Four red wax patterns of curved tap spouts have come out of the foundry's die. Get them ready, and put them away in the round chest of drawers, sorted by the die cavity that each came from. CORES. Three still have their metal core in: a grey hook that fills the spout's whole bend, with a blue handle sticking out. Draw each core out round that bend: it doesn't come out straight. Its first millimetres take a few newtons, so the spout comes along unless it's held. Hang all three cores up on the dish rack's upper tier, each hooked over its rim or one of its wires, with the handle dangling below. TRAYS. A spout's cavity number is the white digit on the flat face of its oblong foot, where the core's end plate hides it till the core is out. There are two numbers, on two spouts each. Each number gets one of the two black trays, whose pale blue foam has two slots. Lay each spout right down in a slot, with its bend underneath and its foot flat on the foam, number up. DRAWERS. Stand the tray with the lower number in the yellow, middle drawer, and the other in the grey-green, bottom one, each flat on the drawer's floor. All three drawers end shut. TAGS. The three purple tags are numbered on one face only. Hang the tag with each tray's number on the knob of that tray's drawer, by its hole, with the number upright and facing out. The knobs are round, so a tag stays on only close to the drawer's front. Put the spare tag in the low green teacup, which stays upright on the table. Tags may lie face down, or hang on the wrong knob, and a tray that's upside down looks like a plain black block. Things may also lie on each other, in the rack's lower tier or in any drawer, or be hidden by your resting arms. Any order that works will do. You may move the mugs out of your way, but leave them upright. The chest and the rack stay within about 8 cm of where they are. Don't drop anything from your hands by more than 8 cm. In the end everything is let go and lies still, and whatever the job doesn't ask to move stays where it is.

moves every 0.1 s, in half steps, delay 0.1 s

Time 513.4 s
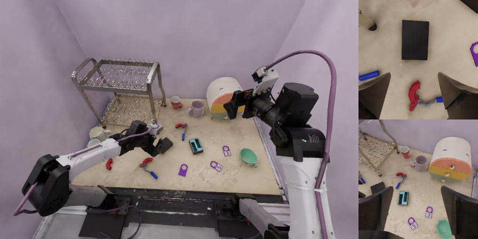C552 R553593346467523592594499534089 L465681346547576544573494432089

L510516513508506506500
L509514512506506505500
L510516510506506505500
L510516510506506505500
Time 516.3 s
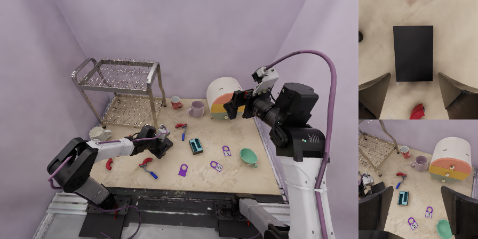C552 R553594346467523592594499534089 L470696350545578544570501428089

L512504514
L512500514501498498500
L512494514
L512492511
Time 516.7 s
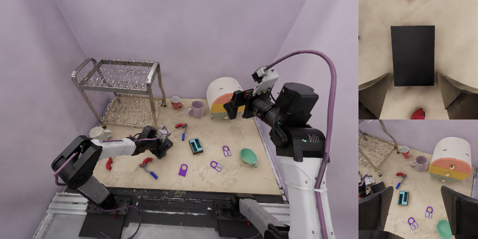C552 R553594346467523592594499534089 L471699351544578544570500429089

L509490512
L509490512
L507490510
L507490510
L507490510
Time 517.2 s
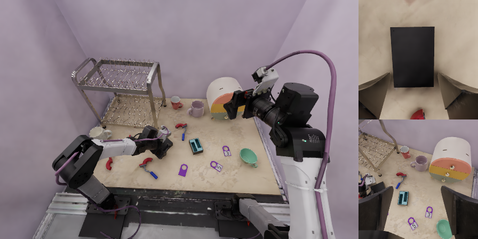C552 R553594346467523592594499534089 L471699351544578544570501429089

L505490506
L505492504
L501496498
hold
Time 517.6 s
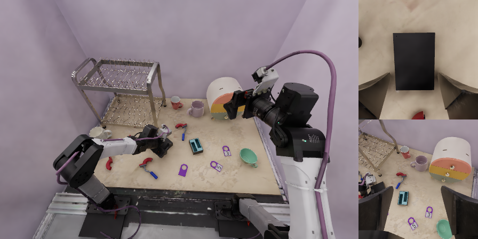C552 R553594346467523592594499534089 L472698353545577545570501429089

hold
hold
hold
hold
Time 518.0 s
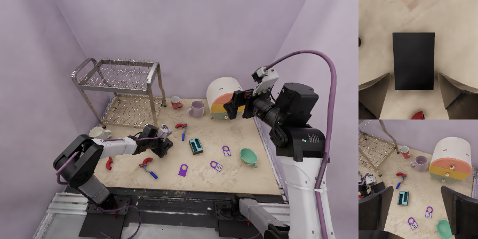C552 R553594346467523592594499534089 L472698352544578545571500429089

hold
hold
hold
R498516496493500512500 L500496500501500498462
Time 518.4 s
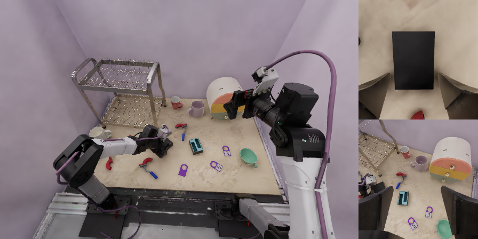C552 R553594346467523592594499534089 L472698352544578544571500429089

R496534495487498528500 L502496501501500498462
R492550491480496540500 L502496501501500498473
R486548489480496547500 L499496502501500498491
R477534488483492550500 L502474501501500498491
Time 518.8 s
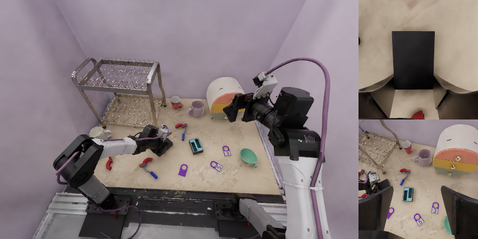C552 R554603346466530589594516531089 L472698352544578544571500429062

R472524487486492552500 L502450501500500497491
R475522486488492553500 L514434498496500489490
R476524489486490552500 L525424496493498482490
R477524488486490552500 L541438486482500471490
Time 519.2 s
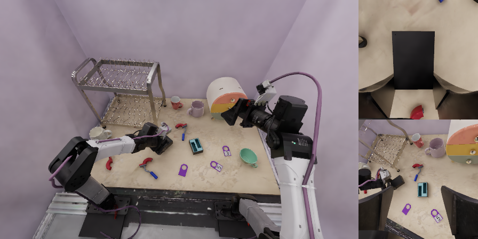C552 R553610344460531586588537528089 L473691353545577545571499430062

R477524488486490552500 L550456473472500464490
R478526483485490554500 L560464467467502458490
R477524480486488552500 L565462464465502454490
R478522479484488551500 L570454467464502451490
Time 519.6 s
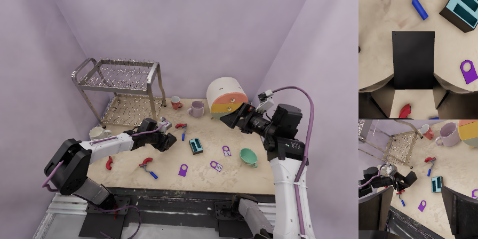C552 R552618343452530583576561522089 L479684351556573539571483431062

R478524479484488551500 L574446471464502448490
R477524480484488551500 L576440475465502446490
R476522482484488551500 L578440479465504446490
R475516486486486549500 L579438482465504446490
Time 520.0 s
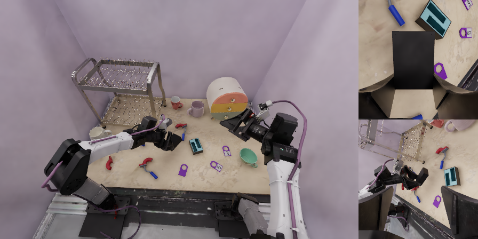C552 R551626340445527579559580514089 L487678346570565529566457438062

R476512489484486548500 L579438484465506446490
R473506492484486548500 L576440485465506446490
R474506495481486548500 L575438484464508448490
R468506499478484549500 L575432484466508449490
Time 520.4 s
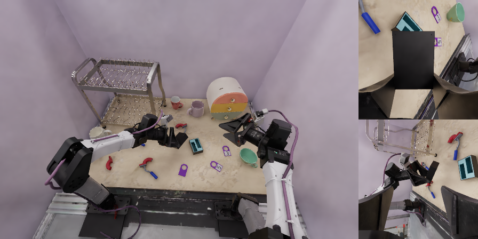C552 R548631339437522574539592506089 L496670344583552521554434448062

R467504500477484548500 L575428484467510448490
R471496498486486535500 L572422484467512448490
R478488496494488521500 L569420484466512449490
R486482495503490510500 L566416485466514449490
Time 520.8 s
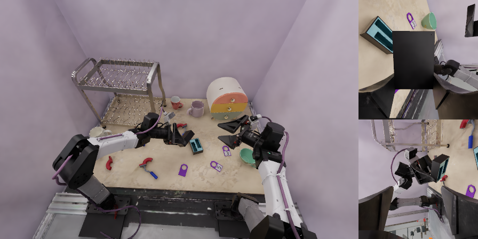C552 R545634340431517570519598495089 L505662342592536513538416461062

R489484494504492505500 L565412484466514449490
R489490494503492502500 L564410485466514449490
R491492496503492502500 L561410486466514452490
R491496496502494501500 L544430488476512462490
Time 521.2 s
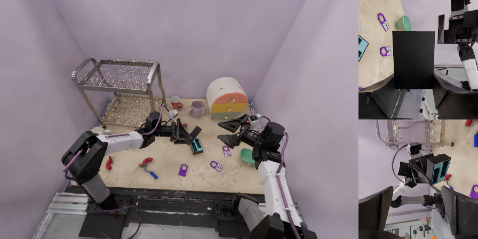C552 R544632340429514569516599496089 L516651340599515505516404479062

R495498496 L536434489478512466490
L530442490481510468490
L532448491482510471490
L526462492488510476490
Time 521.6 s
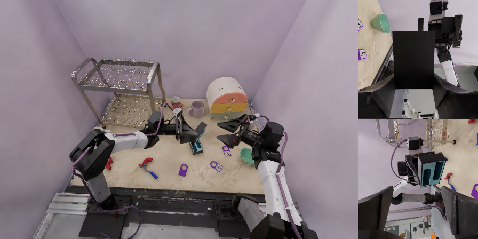C552 R543632339427514567516599497089 L520643339600503501503401489062

L520468493490508480490
L516472495492508481490
L515476496493506482490
L516480495494506485490
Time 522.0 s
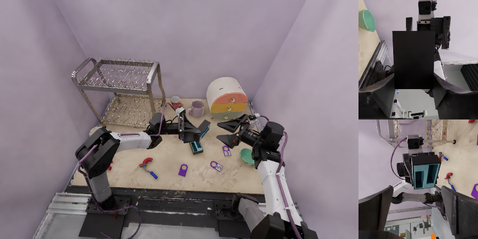C552 R543632339427514567515599497089 L523638338600494499494400497062

L514484495494506485490
L512484497494506485490
L514484498495506486490
L511492498498504489490
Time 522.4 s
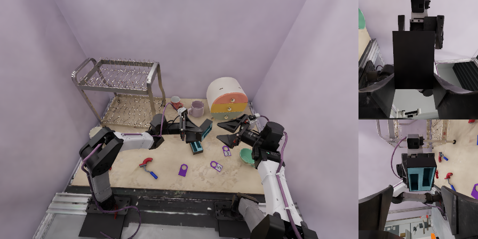C552 R543632339427514567515599497089 L525635337599489496489401502062

L508496499500502493490
L504500501502502494490
L502504504
L504506505
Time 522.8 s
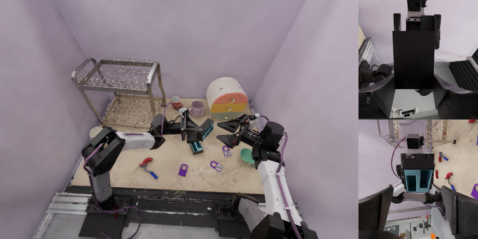C552 R543632339427514567516599497089 L526634337599486495487401504062

L504506505
L504508505
L502504501
hold
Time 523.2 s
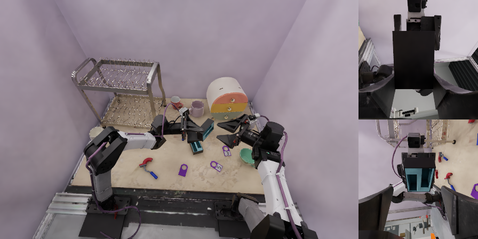C552 R543632339427514567516599497089 L526635337599485495486401504062

hold
hold
hold
hold
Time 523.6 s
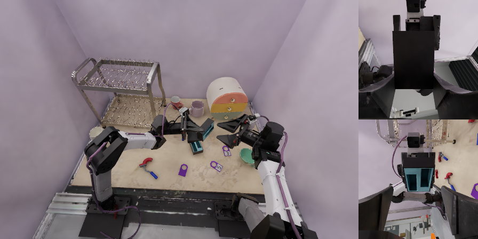C552 R543632339427514567516599497089 L526634337599485495485401503062

hold
R495502514
R491506526
R485508534
R484508538502502501500
R485504536
R483498532506504502500
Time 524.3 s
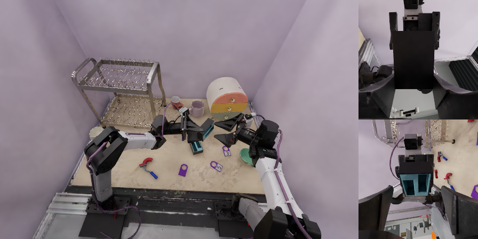C552 R541634342427515566516599495089 L526634337599485495485401503062

R483500530504504501500
R483502530
R489504524
R490504523
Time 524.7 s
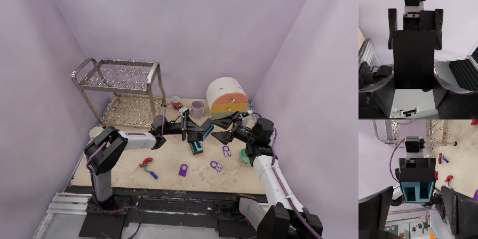C552 R537634345426514566516599497089 L526634337599485495485401503062

R492500521
R487500520
R485502516500500503500
R484502511500498503500
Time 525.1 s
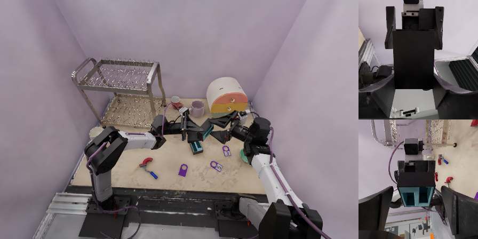C552 R536635347427515566516599496089 L526634337599485495485401503062

R488500509
R494500508
R497500508
R498500509
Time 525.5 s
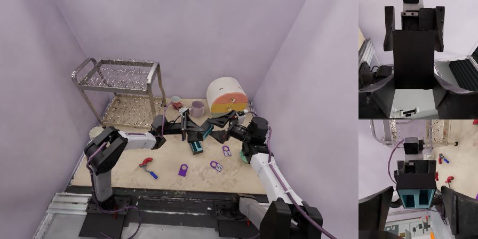C552 R534635347426514565516599497089 L526634337599485495485401503062

R498500509
R498500509
R498500506
R499500504
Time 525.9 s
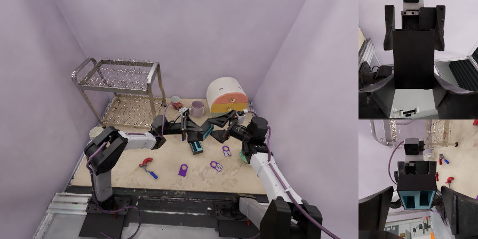C552 R534635348426514566516599497089 L526635337599485495485401503062

hold
hold
hold
R498504499
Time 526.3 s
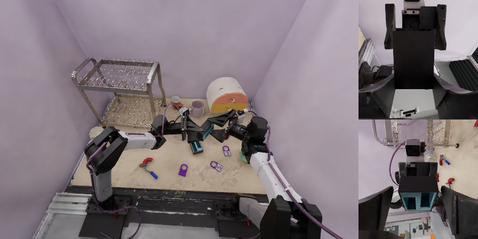C552 R534634348426513566515599497089 L526635337599485495485401503062

R498504499
hold
hold
hold
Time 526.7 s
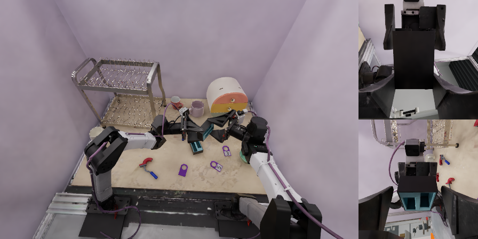C552 R534635348426513566515599497089 L526635337599485495485401503062

R500502500499500502462
R501502498499498502462
R500500500500498500472
R500498500500498500491
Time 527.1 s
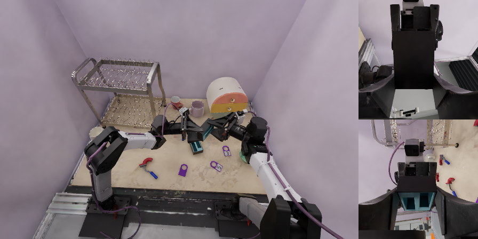C552 R534635348426513566515599497061 L526635337599485495485401503062

R502498501500500500491
R502498501500500500491
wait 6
L500498500501500498517
L500498500501500498517
L500498500501500498515
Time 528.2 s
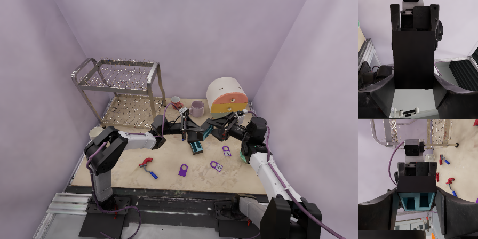C552 R534635348426514566515599496061 L526635337599485495485401503069

R500496497
R500494497
R500494497
R500494497
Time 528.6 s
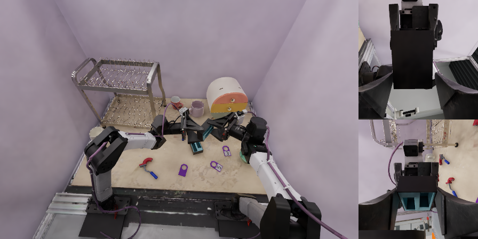C552 R534636348426514566515599496061 L526635337599485495485401503077

R500494497 L475504504
R498494499 L452508507500498500500
R498494499 L432514507
R498494499 L420516507
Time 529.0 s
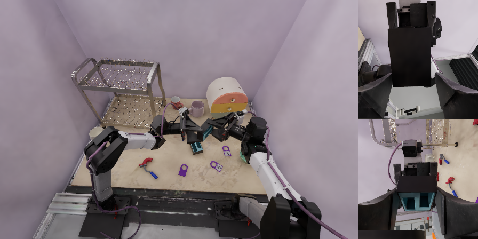C552 R534636348426514566515599495061 L524635337599484494484401502077

R501494498 L429508502507494510500
R500494500 L442504494518490519500
R479518502489502492490 L451508486527488530500
R458540503478502483490 L451522486530484537500
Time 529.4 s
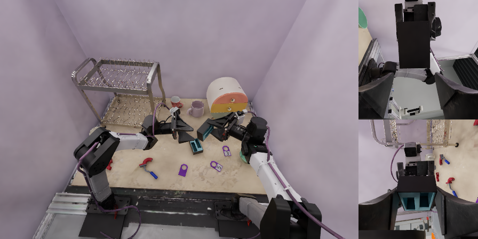C552 R534635348426514566515599496061 L515635338599487497487401496077

R442564501465504474490 L446548492526482545500
R437584500457508468490 L442572497522480551500
R446598499452512464490 L439582502519480554500
R453608500448514459490 L436582502519478554500
